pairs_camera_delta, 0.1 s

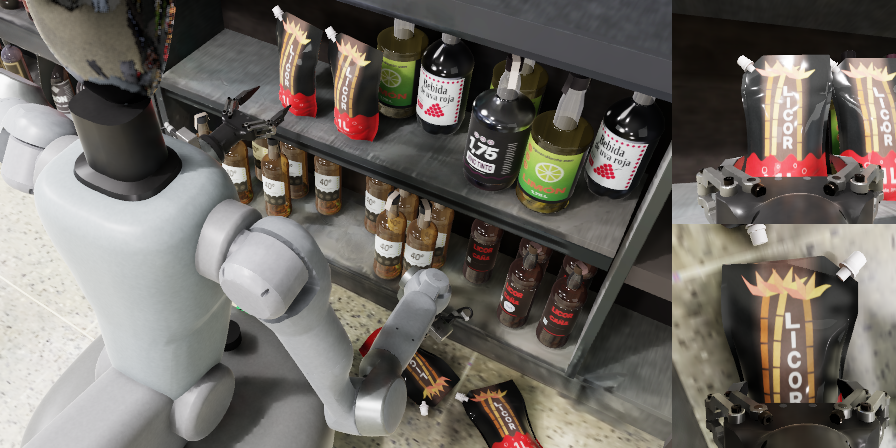R 157 329 1601, -11 64 76, -71 49 -51, 96. L -134 -273 1417, 67 -66 34, 73 50 -47, 96. Camera 1427, 0 -68 -73

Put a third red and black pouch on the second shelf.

R: position x=+0 y=+1 z=+1 rotation rx=-0.1 ry=-0.1 rz=+0.0 grip=-40 | L: position x=+0 y=+0 z=+0 grip=-1
